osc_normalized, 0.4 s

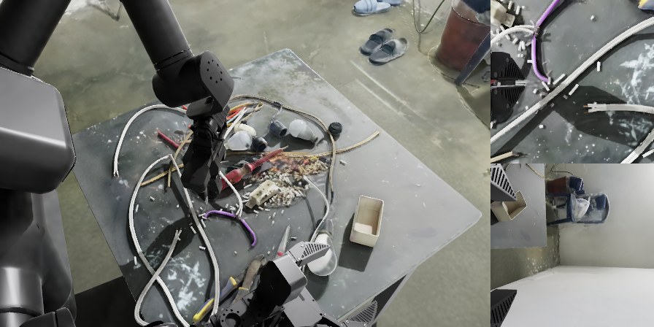R 476 -225 232, 94 16 -29, 16 -99 -2, 108. L 343 146 43, 0 0 -100, -78 63 1, 7. Camera 183 -428 897, 26 57 -78, 92 -40 1

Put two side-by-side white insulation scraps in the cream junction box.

[0.000, 0.000, 0.000, 0.000, 0.000, 0.000, -1.00, -0.001, 0.006, 0.147, 0.000, 0.000, 0.000, 0.99]
